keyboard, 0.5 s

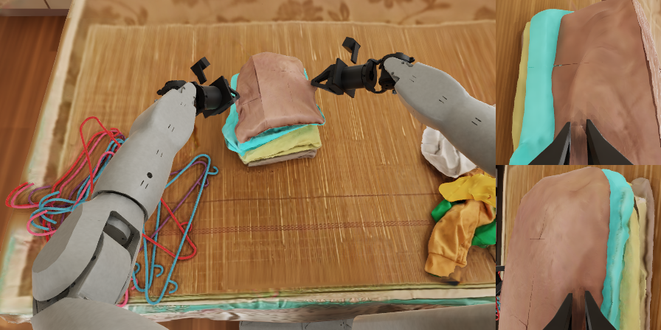R 207 764 599, -70 63 34, 69 71 10, 10. L -14 792 567, 59 64 49, 70 -71 9, 13. Base. Head 0 65. Camera 914, 3 91 42, 100 -3 0

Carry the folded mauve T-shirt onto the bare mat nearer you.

R> d4 r20 l1 x10 L> d4 r15 s4 k1 x13
